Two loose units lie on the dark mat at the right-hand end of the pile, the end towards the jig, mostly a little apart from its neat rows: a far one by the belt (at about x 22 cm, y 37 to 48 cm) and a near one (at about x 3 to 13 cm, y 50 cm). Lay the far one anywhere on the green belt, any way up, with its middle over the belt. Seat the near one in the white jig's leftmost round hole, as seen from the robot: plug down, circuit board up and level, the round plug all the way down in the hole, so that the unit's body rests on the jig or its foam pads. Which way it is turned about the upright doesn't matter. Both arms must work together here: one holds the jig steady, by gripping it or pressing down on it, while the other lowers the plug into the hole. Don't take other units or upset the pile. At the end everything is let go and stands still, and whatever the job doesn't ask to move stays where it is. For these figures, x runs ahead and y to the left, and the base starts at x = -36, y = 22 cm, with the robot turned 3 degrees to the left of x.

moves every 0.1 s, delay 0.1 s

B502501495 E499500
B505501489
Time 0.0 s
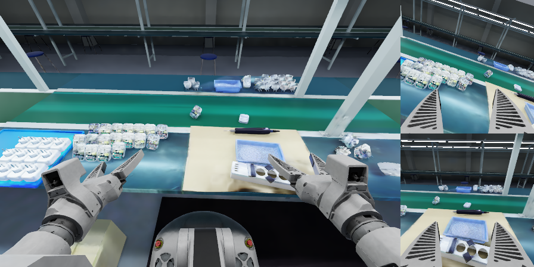C541 R569597336500535594600498501119e549557172 L438598334500535594595471511119e454557171 E500542

B507502484
B509503482
B510503480
B511503480
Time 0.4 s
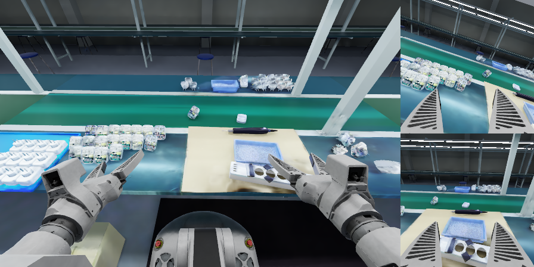C541 R570597336500535594600498500119e549557172 L438597335500535594595471510119e454557172 E500542

B511503480
B511504480
B511504481
B511504481
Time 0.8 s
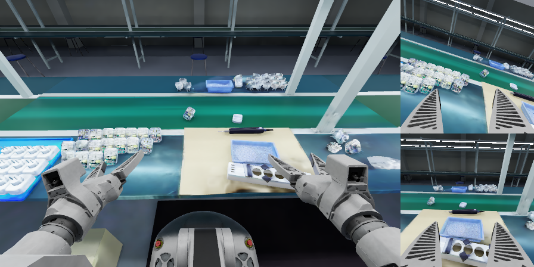C543 R569601332500535594600498500119e548562169 L438602331500534594595471510119e454562168 E500542

B511504481
B511504480
B511503480
B511503480
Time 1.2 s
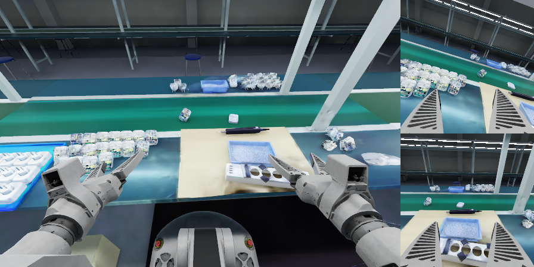C541 R565597337500535594600498501119e545558174 L434598336500534594595471511119e451558172 E500542

B511503480
B511504480
B511504480
B511504480
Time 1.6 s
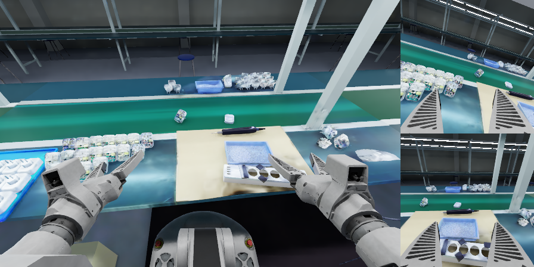C542 R568597332500535594600498501119e548558168 L437598330500534594595471511119e453558167 E500542

B511504480
B511504481
B511504481
B511504481
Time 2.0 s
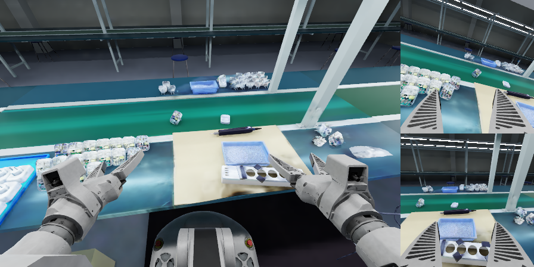C542 R571600335500535594600498501119e551561171 L440601333500534594595471511119e457561170 E500542

B511504480
B511504480
B511504480
B511503480
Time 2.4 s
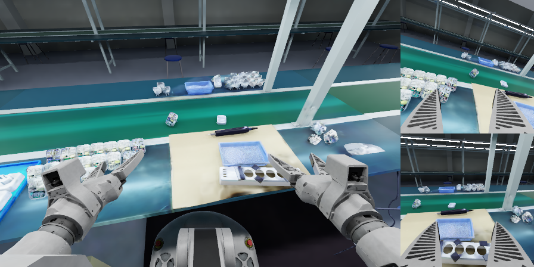C542 R571600336499535594600498501119e552560172 L440601333500534594595471511119e457561170 E500542

B511503480
B511503480
B511503481
B511503481
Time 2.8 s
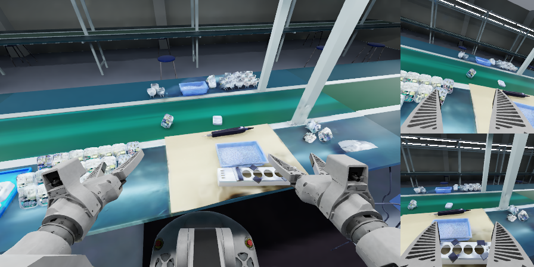C541 R566597339501535594600498500119e545558176 L435598338501534594595471510119e450558175 E500542

B511503481
B511503480
B511503480
B511503480
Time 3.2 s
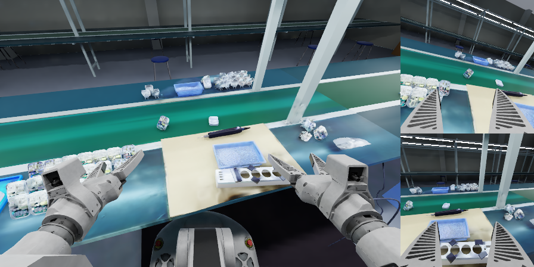C542 R575598331501535594600498500119e554559168 L444599331501535594595471510119e459559167 E500542

B511503480
B511503480
B511503481
B511503481
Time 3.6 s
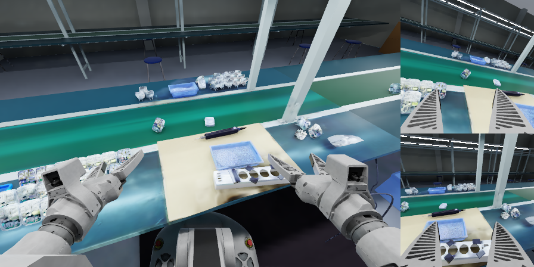C541 R572596334501535594600498500119e550557171 L441597334501535594595471510119e456557170 E500542

B511502481
B511502480
B511502480
B511502480
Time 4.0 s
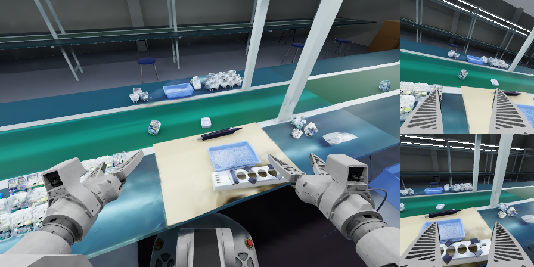C543 R571600334501535594600498499119e549560170 L440601334502535594595471509119e454560171 E500542

B511502480
B511502480
B512502480
B512502481
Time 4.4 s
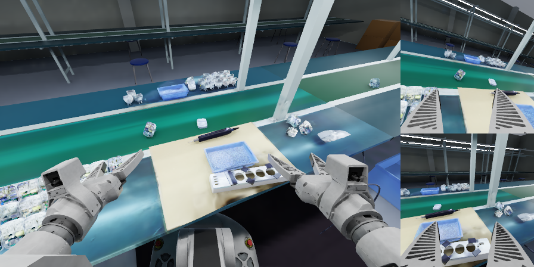C542 R572599336500535594600498501119e552559172 L441599334500535594595471511119e457559171 E500542

B512502481
B512502480
B511502480
B511502480
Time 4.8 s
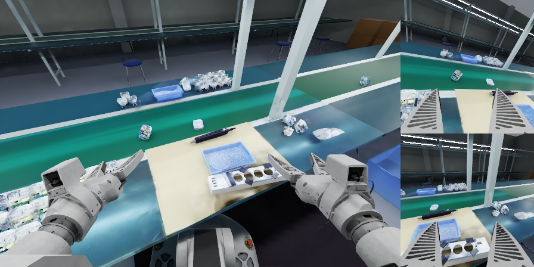C541 R576602335500535594600498501119e556563172 L445603334500535594595471511119e461563170 E500542

B511502480
B512502480
B509501486
B507501492
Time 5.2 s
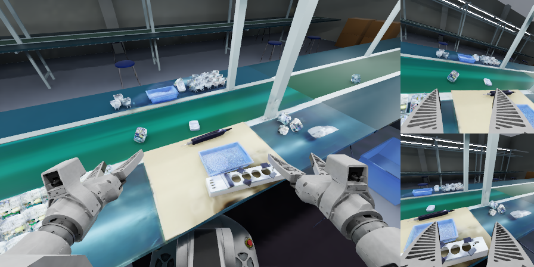C542 R571597334501535594600498499119e550558171 L440598334501535594595471509119e455558170 E500542

hold
hold
hold
hold
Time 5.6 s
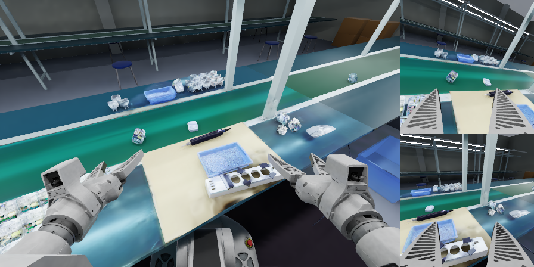C541 R572593337499535594600498502119e554554174 L441594334499535594595471512119e459554171 E500542

hold
R501502501499498499500 L495504499499499501500
R502503502499496498500 L490509497499499502500
R502506505498491495500 L480518495497498504489e478497497
R503511507496487493500 L475521494497498505489e471497497
R504514510495485491500 L476522495497498506487
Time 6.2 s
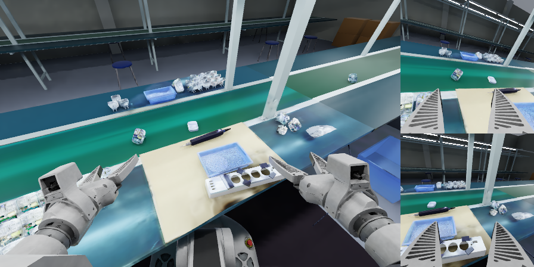C541 R573595338493538592599493511119e559559176 L435599333496538593596475515110e455554171 E500542

R504513511496484490500 L476522495497498506494
R504513511496483490495 L473522494497498506489e478499500
R505514511495483491495e558517527 L473522494497497506493e474498500
R505514511495483490495e559512529 L475522494497498506488
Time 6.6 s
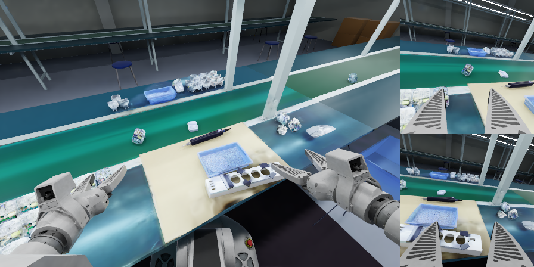C541 R575601342478546586593482533116e577569185 L425608330489542590597483519094e448554171 E500542

R505514511495482490500 L475522494497498505493
R506514511495482490500 L473522495497498506489
R506514511495483490500 L473522495497497506493e488504504
R506513511495483489500 L473521495497497506485e487504504
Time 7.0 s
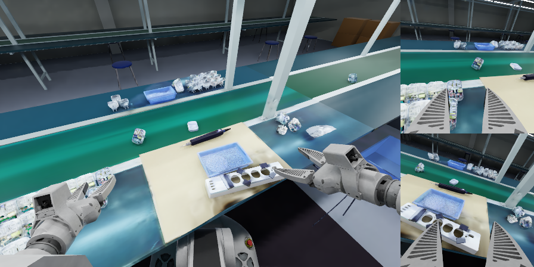C541 R578608345465556575579474556112e598571197 L415618327483545588597491523078e443554172 E500542

R508513511496483489500 L474521495497498506489
R508513512496483489494 L478516496497498505495
R508513511495483489494 L483512497498498504500
R508513511495482489495 L491506499
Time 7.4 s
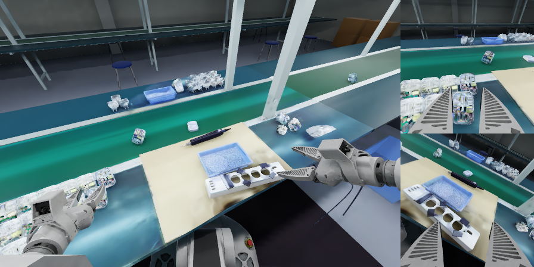C541 R580614349458566562559468574108e613568211 L406626325477548585596499526064e440556173 E500542

R508514511495482489500 L496502500
R508513512496483489500 L498498501
R508512512496483490500 L498499500
R509513511496483490500 L498499500
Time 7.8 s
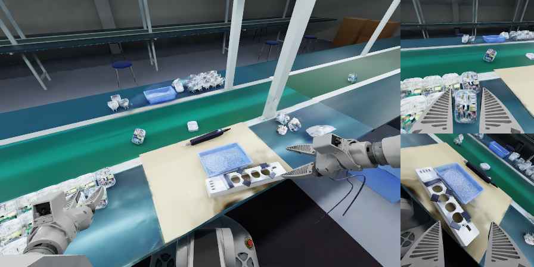C541 R583621352455577546535468588104e624561227 L405627325476548584596500527064e439557173 E500542

R510512512496483489500 L498499500
R509510512496483489494 L498498500
R509506513497485491494
R508501512498489493500
